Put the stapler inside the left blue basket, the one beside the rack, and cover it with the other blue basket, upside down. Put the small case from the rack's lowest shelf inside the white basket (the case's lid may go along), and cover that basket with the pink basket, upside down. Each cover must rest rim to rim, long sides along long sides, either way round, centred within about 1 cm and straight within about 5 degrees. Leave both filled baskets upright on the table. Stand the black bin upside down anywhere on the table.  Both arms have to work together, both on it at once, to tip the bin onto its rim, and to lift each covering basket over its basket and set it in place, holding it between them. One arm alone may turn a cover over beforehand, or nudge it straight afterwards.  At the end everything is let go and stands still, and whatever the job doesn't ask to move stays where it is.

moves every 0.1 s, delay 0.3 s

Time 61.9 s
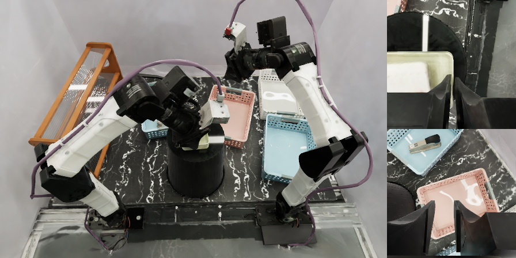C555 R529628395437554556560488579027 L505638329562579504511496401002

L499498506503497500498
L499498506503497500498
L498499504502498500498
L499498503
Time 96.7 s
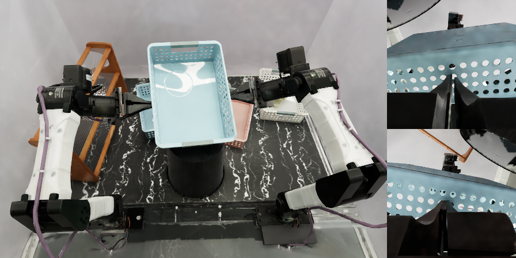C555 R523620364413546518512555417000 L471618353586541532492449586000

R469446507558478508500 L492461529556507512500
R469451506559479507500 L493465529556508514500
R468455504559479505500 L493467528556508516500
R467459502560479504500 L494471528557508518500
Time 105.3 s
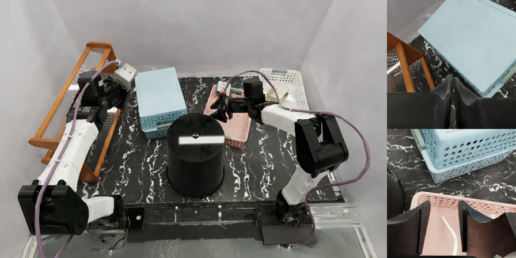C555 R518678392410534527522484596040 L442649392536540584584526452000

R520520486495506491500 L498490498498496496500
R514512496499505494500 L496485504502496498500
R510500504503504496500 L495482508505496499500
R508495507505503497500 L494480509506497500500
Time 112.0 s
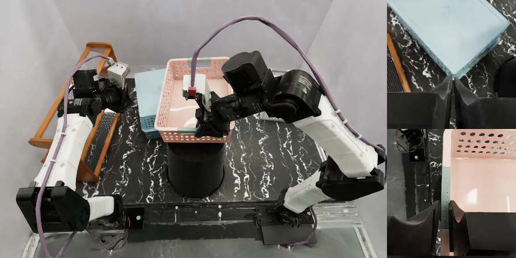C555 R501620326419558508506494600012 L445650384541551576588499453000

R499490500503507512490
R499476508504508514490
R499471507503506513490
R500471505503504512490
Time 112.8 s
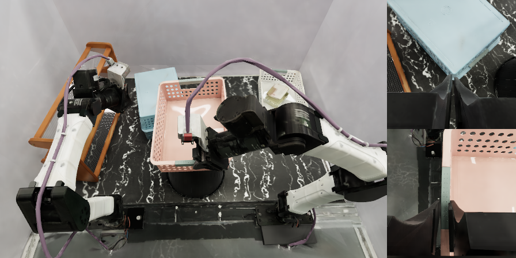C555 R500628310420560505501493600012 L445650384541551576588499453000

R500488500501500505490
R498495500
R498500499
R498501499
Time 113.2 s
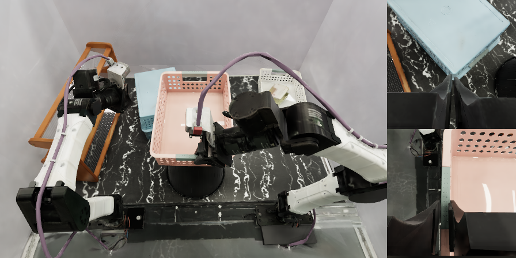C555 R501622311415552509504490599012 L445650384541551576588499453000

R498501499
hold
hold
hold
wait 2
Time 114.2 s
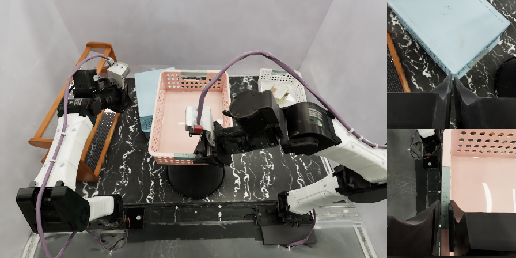C555 R500622311415551509504490599012 L445650384541551576588499453000

R508516487
R509523487
R509526493
R505522502501504501490
R500520506501504501490
R499515505501503501490
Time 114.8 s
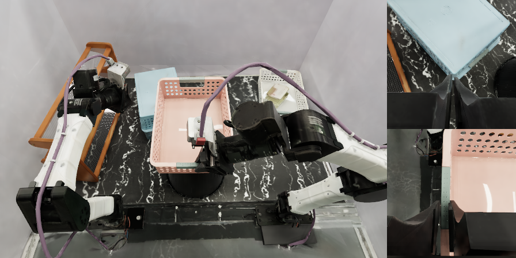C555 R502626307415552505500491600012 L445650384541551576588499453000

R499509504
R500505504501503501490
R501504504
R502505504501503500529
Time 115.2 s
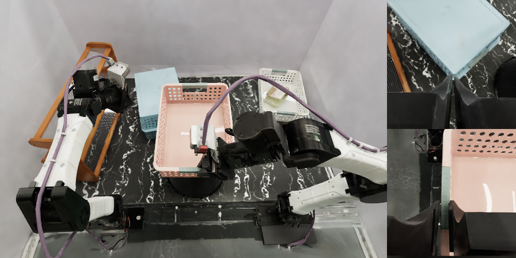C555 R503631306415552506502491600012 L445650384541551576588499453000

R503506504501502499529
R503507503501502499526
R503511501500501496500
R502514500499500495500
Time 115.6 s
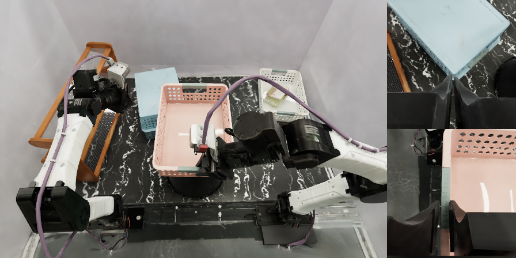C555 R502629307413550508503490599026 L445650384541551576588499453000

R501512499499499495500
R501510498499499495500
R501509498499499496500
R502507498499499496500
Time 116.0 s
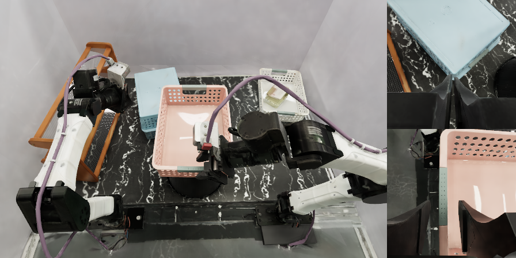C555 R502629308413548510505489599040 L445650384541551576588499453000

R502504498
R502502498
hold
R501498499
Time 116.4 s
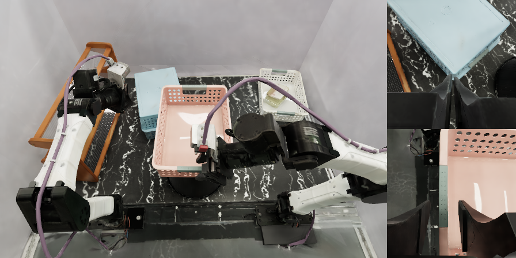C555 R502631308414550510505489599040 L445650384541551576588499453000

R500497499
R500496500
R500496500
R500496500
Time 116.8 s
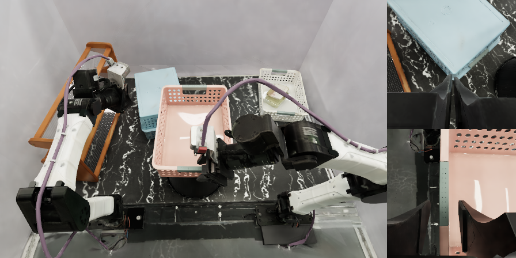C555 R503632308415552509504489599040 L445650384541551576588499453000

R500496500
R500496501
R500496501
R500496501
R500497501
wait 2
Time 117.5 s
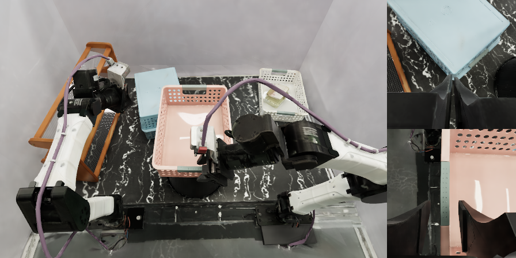C555 R503632308415552509504490599040 L445650384541551576588499453000

hold
R500486500
R500473500
R499460500
R500460500
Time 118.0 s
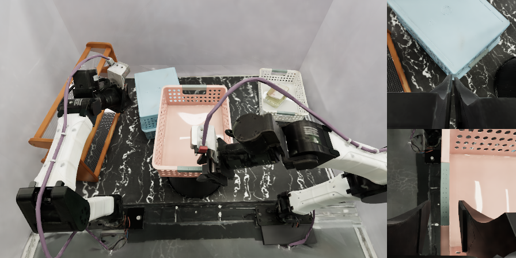C555 R503631308415552509504490599040 L445650384541551576588499453000

R511473521499509498500
R521484541498518497500
R534497564498528497500
R541499574497533498500
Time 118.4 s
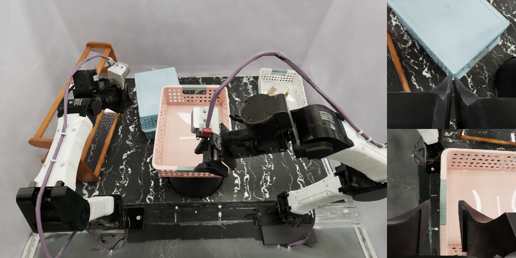C555 R501616308412546509505490599040 L445650384541551576588499453000

R546504575496536499500
R551504573496538500500
R554507568496537500500
R556511566495537500500
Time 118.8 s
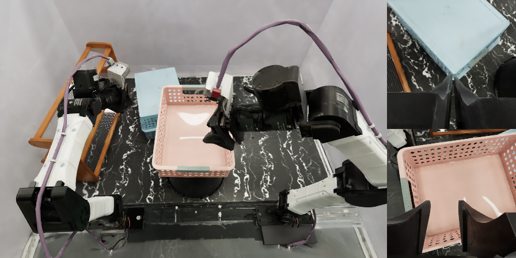C555 R509612328418547532531490595040 L445650384541551576588499453000

R557519566494536499500
R557526565492535498500
R555532563491533498500
R553532563491531500500
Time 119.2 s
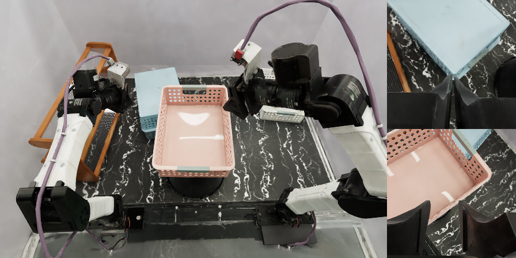C555 R526612351436547561566492575040 L445650384541551576588499453000

R551536564491528501500
R550537564492526502500
R549538563493522503500
R549538562494520504500
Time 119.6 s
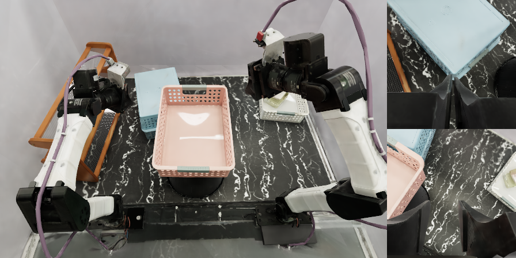C555 R546619371464554576588495546040 L445650384541551576588499453000

R550539562495518505500
R550541562496516505500
R550543560497514505500
R551544559498512506500
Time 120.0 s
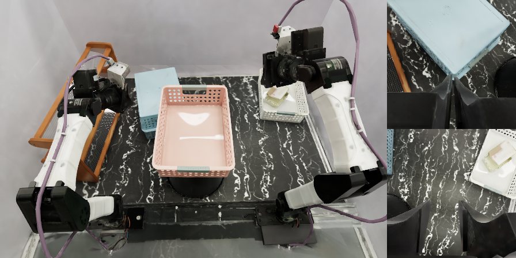C555 R564630390484561578598498522040 L445650384541551576588499453000

R552545558500511506500
R553545557501509506500
R553546555503508505500
R553547554504506505500
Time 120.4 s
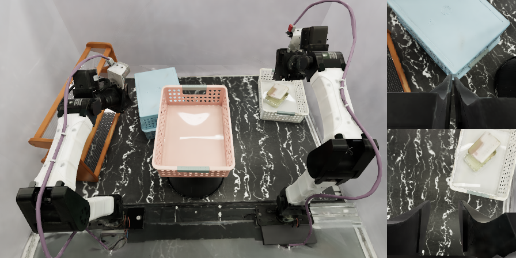C555 R582643408495565576600502505040 L445650384541551576588499453000

R554545553506505504500
R556545553507504503500
R557542552509504501500
R559537552512503500500
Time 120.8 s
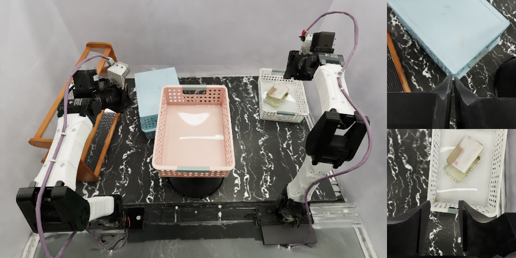C555 R600658423500566575600507494040 L445650384541551576588499453000

R559532549515502498500
R559528547516501497500
R548523539515500497500
R537517532513500496500
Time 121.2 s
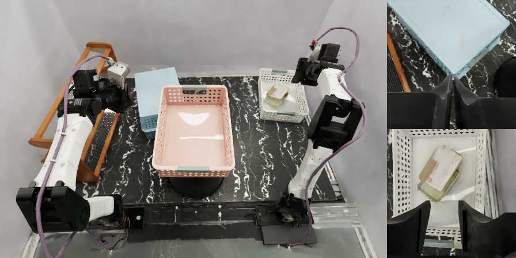C555 R618676436503565576599511487040 L445650384541551576588499453000

R519505522511499497500
R508494516509498497500
R501488513508497497500
R499489509506498498500
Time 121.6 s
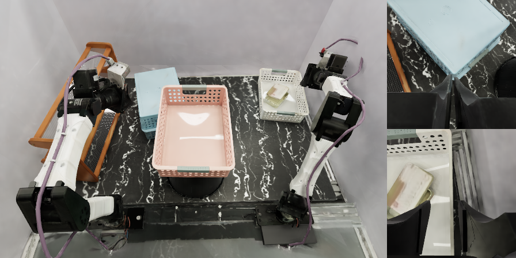C555 R634688445507558581598511483040 L445650384541551576588499453000

R499493507504498498500
R499494506503499499500
R499496505
R499497504
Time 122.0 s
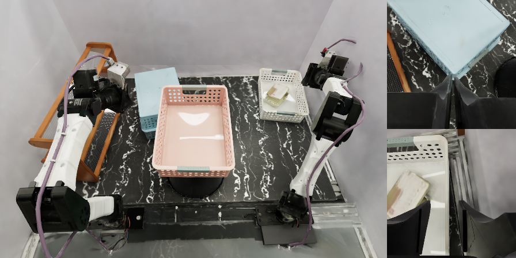C555 R635688447507554584598511485040 L445650384541551576588499453000

R499500502
R498502501
R498503500
R498503500
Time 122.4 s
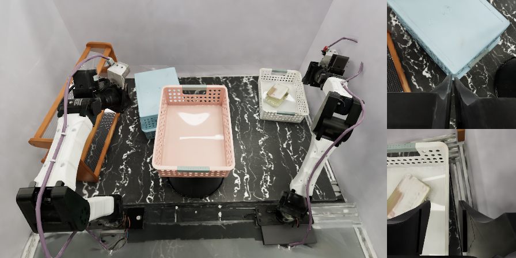C555 R636686449507552585598510486040 L445650384541551576588499453000

R498503500
R499503500
R500503499
R500502499
hold
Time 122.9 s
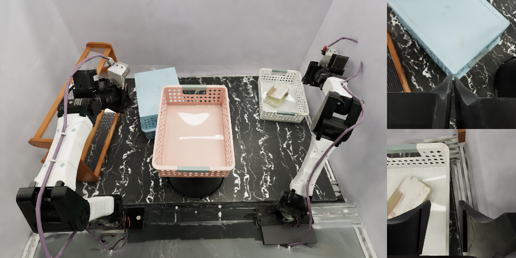C555 R635686449507552585599510486040 L445650384541551576588499453000

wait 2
R499511500
R499522500
R498533500
R497543499
R498546498
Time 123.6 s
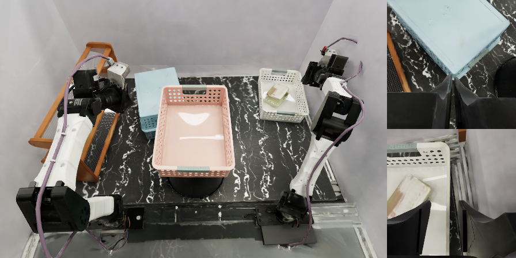C555 R635686449507551586599510486040 L445650384541551576588499453000

R498541498
R500526498
R500514498
R500506499
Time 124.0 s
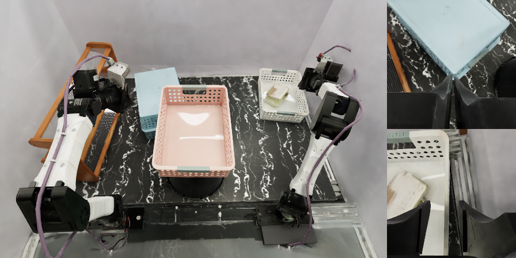C555 R635696449506552585599510487040 L445650384541551576588499453000

R500505498
R499507497499500500460
R499508496499500500460
R499508496498500501474
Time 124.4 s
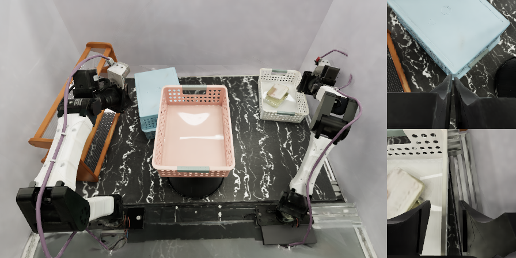C555 R635699450506551586599510487040 L445650384541551576588499453000

R499507496498500501494
R499507495497501501494
R499507495497501501494
R499507495
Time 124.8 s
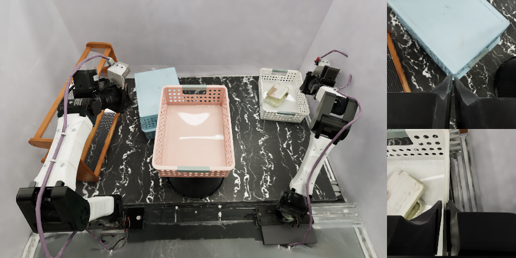C555 R635699450506550586599510487007 L445650384541551576588499453000

R498507495
R498507495497500501494
R498507495497500501494
R498507495497500501494
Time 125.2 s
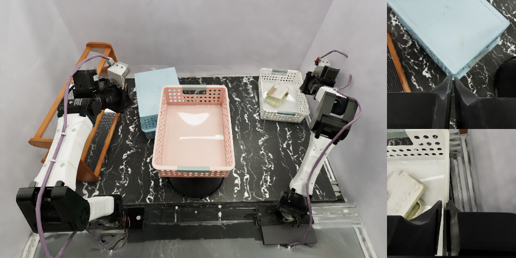C555 R635699450506550587599510487007 L445650384541551576588499453000

R498507495497500501494
R498507494497500501494
R498507494496500501494
R492497490496500502494
